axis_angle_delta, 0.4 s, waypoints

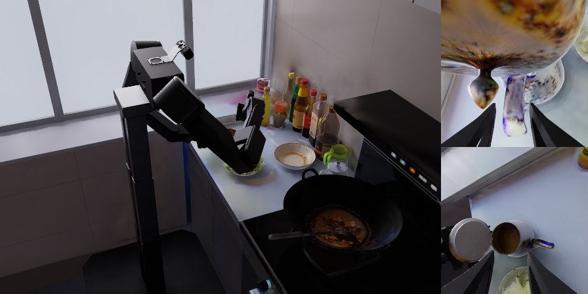R 508 147 175, -8 64 -77, 89 -30 -34, 38. L 410 215 54, 88 6 -47, -13 -92 -36, 39. Base. Camera -254 -1466 1246, 31 76 -56, 93 -38 0

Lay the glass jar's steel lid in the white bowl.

right position: 6.1 -8.5 -0.8; rotation: -0.19 -0.23 -0.95 18.8; gripper: 4.0
left position: -4.3 -0.3 2.5; rotation: -0.36 0.86 -0.36 0.3; gripper: 4.0
base: 0.0 0.0 0.0
